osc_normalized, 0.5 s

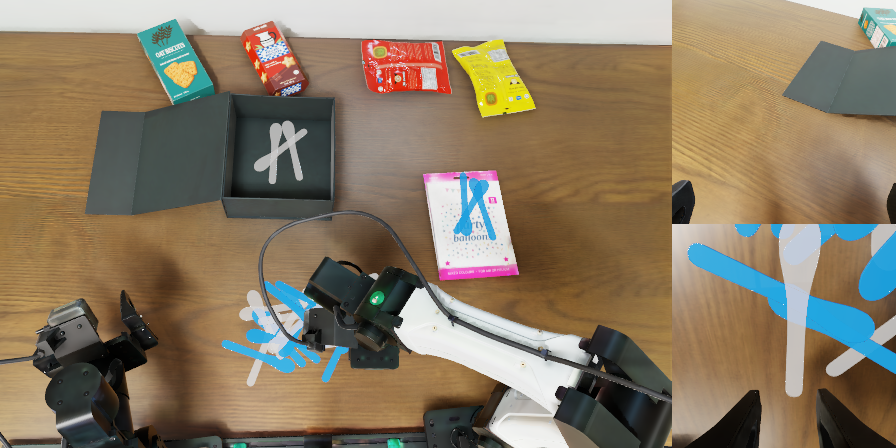R 145 -77 63, -2 -2 -100, 99 -12 -2, 28. L 211 304 135, 89 25 -39, 30 -95 8, 90. Camera 31 45 924, 33 -10 -94, -11 -99 7

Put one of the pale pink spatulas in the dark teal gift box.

[-0.006, -0.002, -0.018, -0.008, 0.006, 0.000, 0.41, 0.000, 0.000, 0.000, 0.000, 0.000, 0.000, -1.00]
